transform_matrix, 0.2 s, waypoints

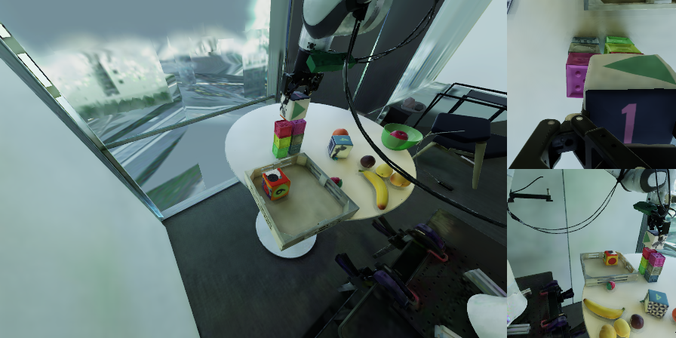R 729 -1 257, 17 1 -99, 18 98 4, 69. Camera 311 446 516, 59 -37 -72, -54 -84 -1
matrix: -0.968 0.184 0.172 0.729 0.188 0.982 0.006 -0.001 -0.168 0.039 -0.985 0.257; gripper: 0.069

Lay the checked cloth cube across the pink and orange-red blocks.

matrix: -0.959 0.228 0.166 0.742 0.224 0.974 -0.041 -0.012 -0.171 -0.002 -0.985 0.232; gripper: 0.029
